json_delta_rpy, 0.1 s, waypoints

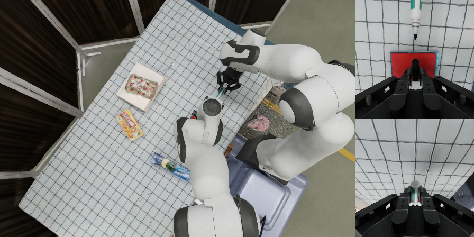R 370 -361 81, -3 58 -82, -100 -6 0, 15. L 359 -181 60, 1 0 -100, -100 -10 -1, 15. Camera 334 45 1283, 11 -13 -99, -81 -59 -1

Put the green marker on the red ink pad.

{"right": {"position": {"x": 0.8, "y": -0.8, "z": -0.3}, "rotation": {"roll": -0.3, "pitch": 0.5, "yaw": 0.3}, "grip": 0.00}, "left": {"position": {"x": 0.7, "y": 5.4, "z": -27.1}, "rotation": {"roll": 0.0, "pitch": 0.6, "yaw": -1.5}, "grip": 0.00}}
